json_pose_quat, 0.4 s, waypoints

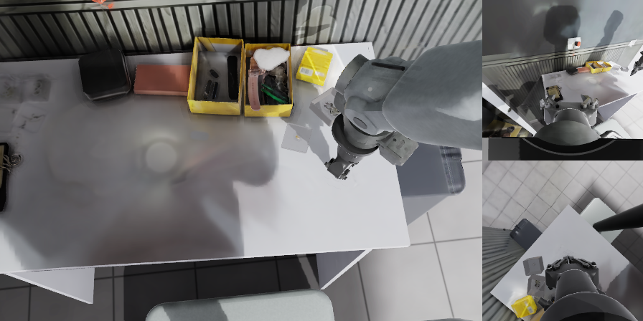R 414 -207 25, 0 0 -100, -70 71 0, 5. L 297 449 200, 75 -32 -58, -38 -93 2, 89. Camera 112 4 915, 36 -3 -93, -9 -100 0
{"right": {"position": [0.414, -0.207, 0.025], "rotation": [0.000, 0.378, -0.926, -0.001], "gripper": 0.005}, "left": {"position": [0.297, 0.449, 0.200], "rotation": [0.097, 0.873, -0.167, 0.447], "gripper": 0.089}}

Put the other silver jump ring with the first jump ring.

{"right": {"position": [0.479, -0.249, 0.050], "rotation": [-0.002, 0.376, -0.926, 0.000], "gripper": 0.000}}
